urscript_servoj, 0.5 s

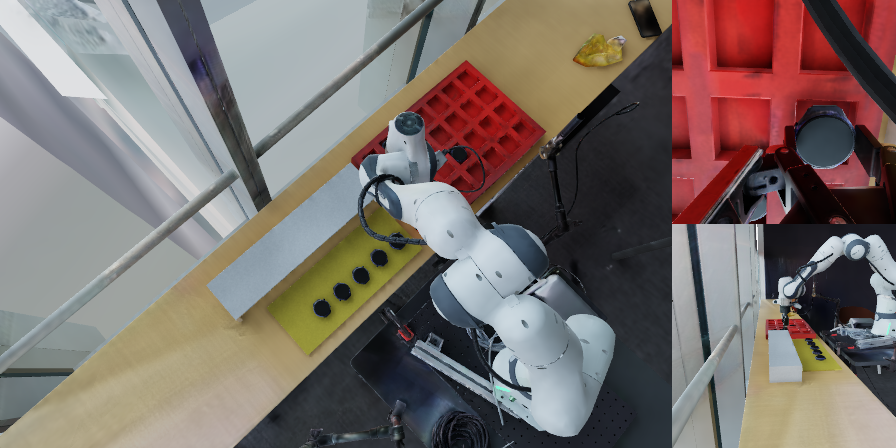R joints 19 44 -35 -104 33 137 -36, 625 -148 64, -2 -3 -100, -5 100 -2, 48. Camera 341 362 1466, 20 -19 -96, -67 -74 1
servoj([0.3381, 0.7614, -0.6063, -1.8095, 0.5824, 2.3951, -0.6302])
rq_move(116)

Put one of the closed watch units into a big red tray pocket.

servoj([0.3212, 0.7614, -0.5946, -1.8019, 0.6101, 2.4012, -0.6752])
rq_move(233)
